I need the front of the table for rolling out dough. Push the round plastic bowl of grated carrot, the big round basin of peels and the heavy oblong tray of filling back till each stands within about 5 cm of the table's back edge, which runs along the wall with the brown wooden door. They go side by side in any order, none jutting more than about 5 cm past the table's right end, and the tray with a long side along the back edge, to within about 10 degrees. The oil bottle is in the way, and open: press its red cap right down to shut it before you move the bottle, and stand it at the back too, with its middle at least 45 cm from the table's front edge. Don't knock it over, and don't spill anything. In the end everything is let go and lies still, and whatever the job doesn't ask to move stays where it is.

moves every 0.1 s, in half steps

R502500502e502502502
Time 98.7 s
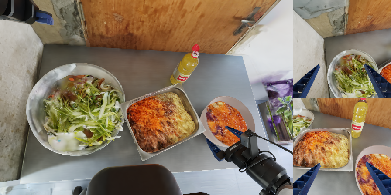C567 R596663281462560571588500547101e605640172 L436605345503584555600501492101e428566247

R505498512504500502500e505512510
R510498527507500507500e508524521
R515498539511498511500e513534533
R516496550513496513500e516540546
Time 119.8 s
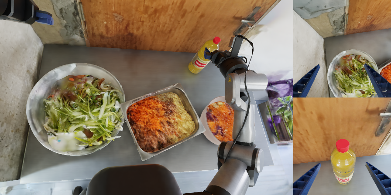C567 R610661381504550587600500496100e605645257 L436605345503584555600501492101e428566247

R502506498
R502504498
R502504498
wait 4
R498496500500498498500e502498498
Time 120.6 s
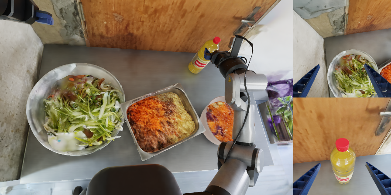C567 R611662380504550587600500496100e606644257 L436605345503584555600501492101e428566247

R492482501503494494500e508488497
R480464500505488488500e517476493
R468450499506482480500e525462488
R459448492506478474500e529448484
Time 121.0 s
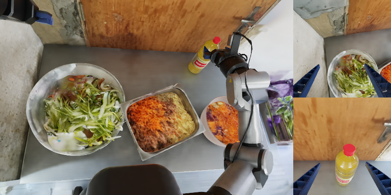C567 R606655380500547588599490505100e609639255 L436605345503584555600501492101e428566247

R453456484504474472500e534438477
R452476470499472470500e535430471
R460498452493472469500e533420463
R470524435484474471500e532412455
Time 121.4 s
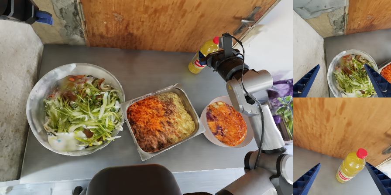C567 R597653372492551586592471526100e616624248 L436605345503584555600501492101e428566247

R491548415478478474500e527408446
R513566395474484480500e519406437
R539578373469494483500e512404429
R559582353467502489500e503406420
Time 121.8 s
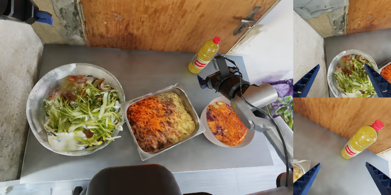C567 R600667348492568573586467540100e620605235 L436605345503584555600501492101e428566247

R572576338466512497500e493408415
R581566326470522503500e484414410
R582556318471530508500e474420409
R574542316475538512500e466430409
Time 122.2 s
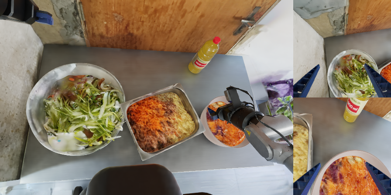C567 R616681312500583556593479530100e616588217 L436605345503584555600501492101e428566247

R561526329483542515500e460438410
R546516341489544515500e455448416
R532508358495544516500e453458422
R521502379499542516500e454468430
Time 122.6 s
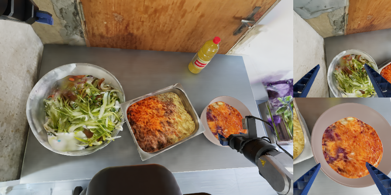C567 R625684283506587549599491504100e608578202 L436605345503584555600501492101e428566247

R512500403501538514500e459476442
R504498428503532510500e464482455
R500498450503524508500e473488466
R498498472504512504500e484494479
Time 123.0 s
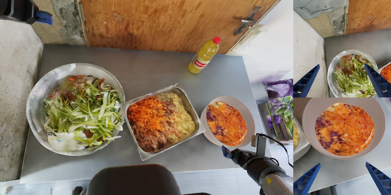C567 R627684266511587548598499479100e601574192 L436605345503584555600501492101e428566247

R499498492e493498491
hold
R496498502
R496498502
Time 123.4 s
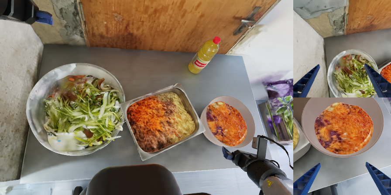C567 R627684265511587549598500478100e600573191 L436605345503584555600501492101e428566247

hold
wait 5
L502504498e500500500
L510518495496500500500e500500500
L519538488492500499500e500500500
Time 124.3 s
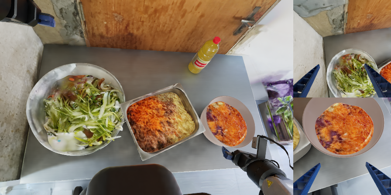C567 R626683266511586549598500478100e600573191 L438608344504585553600501492101e428566247

L530558481486500497500e500500500
L535574471482500496500e500500500
L541588461480500496500e500498498
L547602446476500498500e500498496
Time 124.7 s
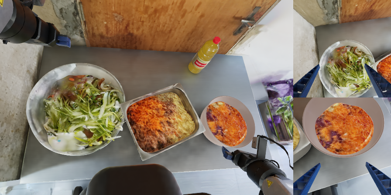C567 R626683266511586549598500478100e600573191 L446625337506591542600497493101e428566246

L548608432474498498500e500498496
L547612418472498498500e498498496
L545614402470498497500e498498496
L542614387468496497500e498498496
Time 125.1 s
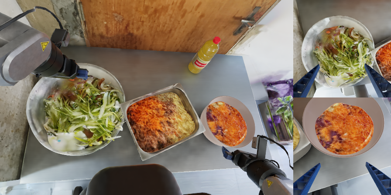C567 R626683266511586549598500478100e600573191 L456649319507597522600494496101e428566246

L535608375468494499500e498498496
L528600364468494501500e498498496
L522590357468494501500e498498496
L514580357468494501500e498498496
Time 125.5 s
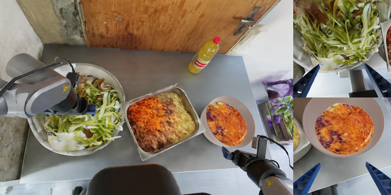C567 R626683266511586549598500478100e600573191 L461667294506600502600494502101e427565245

L508566358470494501500e498498496
L504552364474494504500e498498496
L501540374476494504500e498498496
L497530391480494504500e500498498
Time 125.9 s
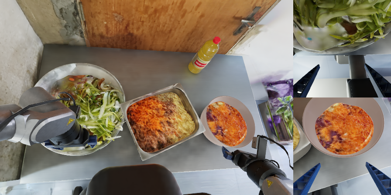C567 R626683266511586549598500478100e600573191 L462679265504598482600497508101e427565245

L498522411484494505500e500498498
L498514436488498503500e500500498
L497506462494500501500e500500498
L499502484e500500498
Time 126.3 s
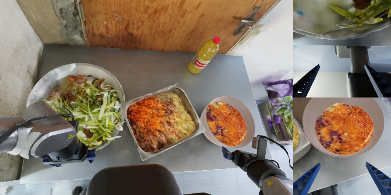C567 R626683266511586549598500478100e600573191 L462682251503596473599500511101e427565244

hold
hold
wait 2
R500512500 L498512502
R500524500 L498524502
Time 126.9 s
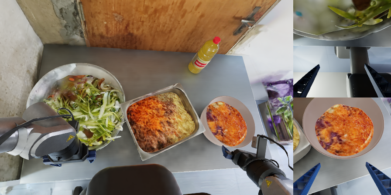C567 R627683266511586550598500479100e600573192 L462683252503596474599500511101e427565244

R499534494 L494530499
R501534494496502502500 L494530499
R501534492 L494530499
R503534494 L494530499
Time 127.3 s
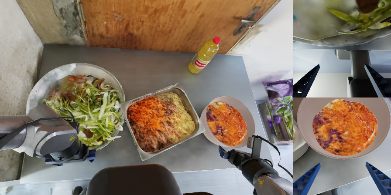C567 R626689267511586550598500478100e603572200 L461689252503596473599500511101e429567249

R503534492 L494530499
R501534492 L494528499
R501534494 L494528499500502500500
R501534494498502502500 L494530499
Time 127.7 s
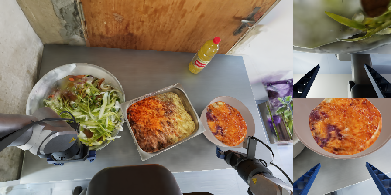C567 R626696267511586549598500478100e606573209 L460695252503596474599500510101e431570253

R503532494 L492530499
R503532494 L492530499
R502530500 L494528503
R503530506 L494528505
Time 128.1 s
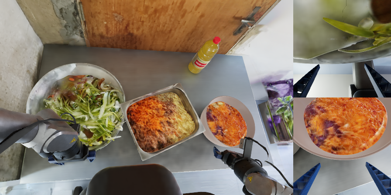C567 R627702267511586549597501477100e610577215 L459701253503596474599500510101e433574258

R505528508 L495528508502502500500
R503522506 L495520506
R505514512 L495510510e487514509
R506508521 L495504516e483512507
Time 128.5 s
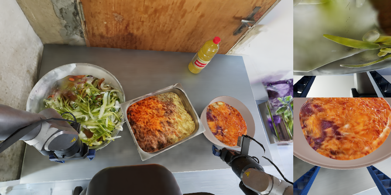C567 R627705270511586549597501477100e612580218 L458704255502597475600500509101e433576260

R508504523 L498502518
R508504523 L499502516502500500500
R508504525500502500500 L499502514
R508504527 L497502516
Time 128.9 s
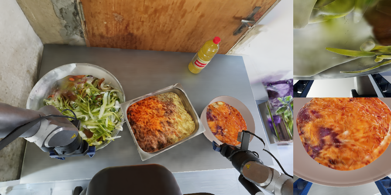C567 R629706275511587548597501476100e613582221 L458704258502597475600500509101e432577261

R506500525 L499502516
R508498527504498496500 L501500516504500500500
R510498529506500497500 L499500516
R511498533508500499500 L498500518e488506501
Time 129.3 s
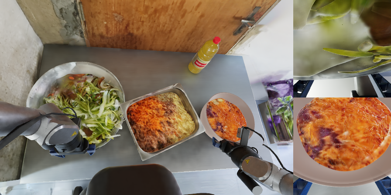C567 R630706280512586550597501476101e614583223 L458704260502597476600500508101e432578261

R513498531506500499500 L498500520504498500500e486508501
R513498533506500499500 L498502518
R513498535506500497500 L498502518
R513498533506500497500 L498500520504500500500
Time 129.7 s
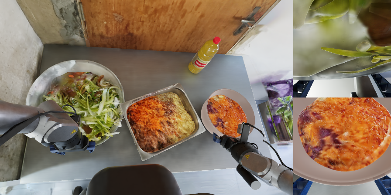C567 R631706285512584553597501476101e615585224 L458705263502597477600500509101e430579261

R511496533506500499500 L498500518
R513498533506500499500 L498500518
R513496533506500497500 L498502520
R513496533506500497500 L498502518504500500500
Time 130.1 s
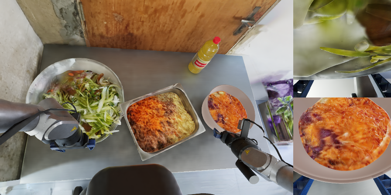C567 R633706291513582556597500476101e616588225 L457705266502598479600500509102e430579262

R511498531506500499500 L498500518
R513498533506500499500 L498500520
R513498533506500499500 L498500520504500500500
R513496533506500499500 L498500518
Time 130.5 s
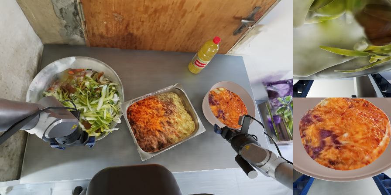C567 R635706297513580559597501477101e617591226 L457705268502598480600500508102e430579262

R511498531506500499500 L498500518e490506501
R511498533506500497500 L498502520504500500500
R511498533506500499500 L500502518
R511496533506502499500 L500500520
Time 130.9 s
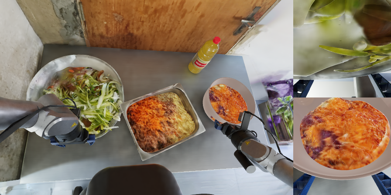C567 R637706302514578561597501477101e619594227 L457705271501598482600500508102e429580262

R513496533506502499500 L498500520504500500500
R513496533506500499500 L499502516
R513496531506500497500 L498502518
R513496531506500497500 L498500520504500500500
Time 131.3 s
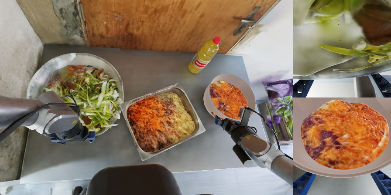C567 R638706308515576564597501477101e620597228 L456705273501599483600500508102e429580262

R511496531 L498500518
R513496533506502499500 L498500518e490506501
R513496533508502499500 L498500520504500500500e490506501
R513498531506500499500 L500500518
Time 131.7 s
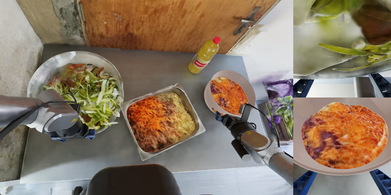C567 R640706314516573566597500477101e621601229 L456705276501599485600500508102e428581263

R513498531 L498500518
R511496531506502499500 L498502518504500498500
R511496531508502499500 L498502518
R513496531506500499500 L498500518
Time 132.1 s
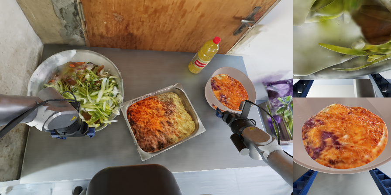C567 R642706319516571568597500477101e622605229 L456705278501599486600500508102e427582263

R511494533506502499500 L498500520504498500500
R511494535506502499500 L498500518
R511494535506500499500 L498500518
R511494535506500499500 L498500518504500500500
